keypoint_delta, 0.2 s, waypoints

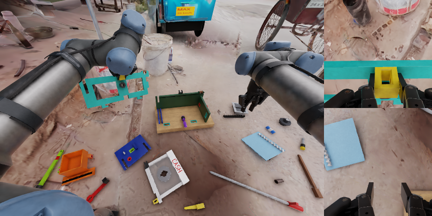R 453 480 403, 2 97 -24, -99 0 -11, 41. L -228 339 527, -46 83 31, 80 24 55, 32. Camera 750, -2 75 66, 100 3 0

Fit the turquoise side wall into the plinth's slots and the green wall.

R500500500505500501496500500 L511490489473487491523502525
